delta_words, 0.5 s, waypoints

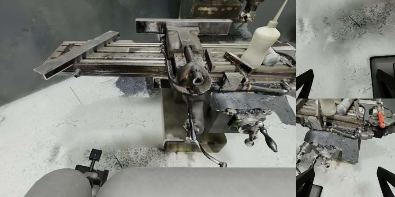R 621 162 197, -17 57 80, 98 -1 21, 89. L -247 722 217, -16 87 47, 97 23 -10, 89. Base. Camera 362, 0 72 69, 100 -1 0

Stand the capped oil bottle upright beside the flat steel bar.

R right 0 tipaway 0 L right 0 tipaway 0 B525507499
